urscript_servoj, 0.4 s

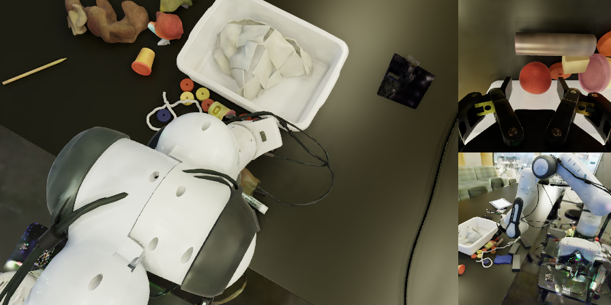R joints -4 56 5 -120 8 210 -8, 634 -2 39, 55 0 -83, 2 100 1, 65. Camera 286 -114 1029, 25 14 -96, 48 -88 0
servoj([-0.0661, 0.9795, 0.0939, -2.1002, 0.1313, 3.6721, -0.1480])
rq_move(64)

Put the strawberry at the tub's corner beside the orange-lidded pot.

servoj([-0.0608, 1.0116, 0.0857, -2.0593, 0.1285, 3.6529, -0.1607])
rq_move(76)
